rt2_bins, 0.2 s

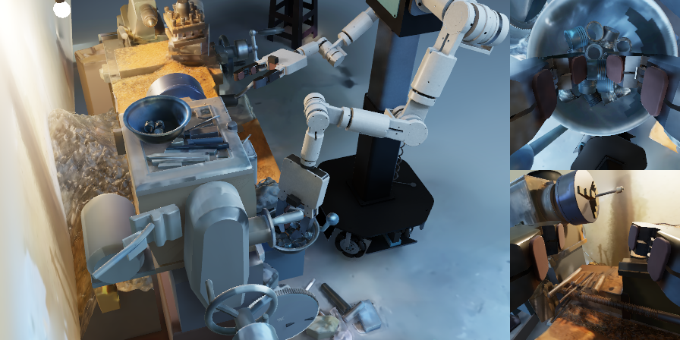R 553 -168 886, 90 43 3, 43 -88 -21, 101. L 601 511 714, 17 7 -98, 51 -86 3, 26. Base. Head 0 35. Camera 1125 1799 2258, -22 -71 -67, -96 30 0

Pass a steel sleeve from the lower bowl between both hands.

0 128 128 128 128 128 128 0 128 127 134 128 128 127 190 128 128 128 128 128
